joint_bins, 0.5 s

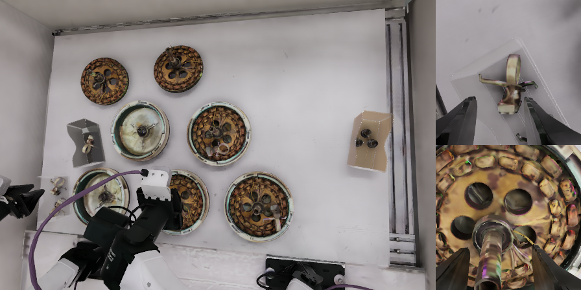R joints 66 109 88 -57 24 66, 188 41 100, 44 -1 -90, -4 -100 -1, 45. L joints 57 76 52 -48 40 75, 211 479 106, 67 -16 -73, -36 -93 -13, 34. Camera 292 -197 698, 9 19 -98, 2 -98 -19

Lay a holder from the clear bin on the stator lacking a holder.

129 129 129 127 129 129 130 106 141 118 153 100 113 93
